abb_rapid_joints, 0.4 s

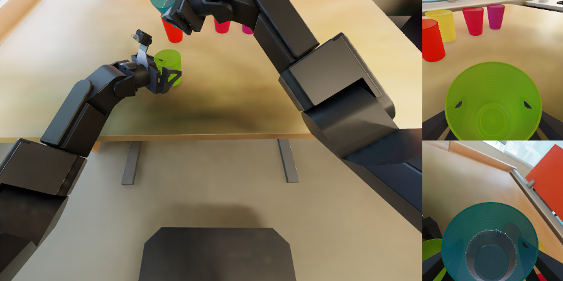R joints -57 1 37 -66 -14 36 32, 723 122 191, 55 76 -35, 80 -35 49, 67. L joints 28 -26 -21 81 38 -26 -31, 675 148 46, 70 -63 -34, -66 -75 1, 66. Torso joints 140. Base. Camera 218 26 414, 51 0 -86, 1 -100 0
T_ROB_R: MoveAbsJ [-57.2,0.6,37.2,-66.0,-13.6,36.0,31.6], vmax, fine, tool0;
T_ROB_R: g_MoveTo 67.2;
T_ROB_L: MoveAbsJ [28.1,-25.8,-21.4,80.7,38.0,-26.2,-31.1], vmax, fine, tool0;
T_ROB_L: g_MoveTo 66.4;
Set_torso [140.0];
Set_base [0.0,0.0,0.0];

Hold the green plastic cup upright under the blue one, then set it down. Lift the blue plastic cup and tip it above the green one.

T_ROB_R: MoveAbsJ [-49.0,0.5,23.8,-65.8,-24.5,24.7,41.0], vmax, fine, tool0;
T_ROB_R: g_MoveTo 61.9;
T_ROB_L: g_MoveTo 60.3;
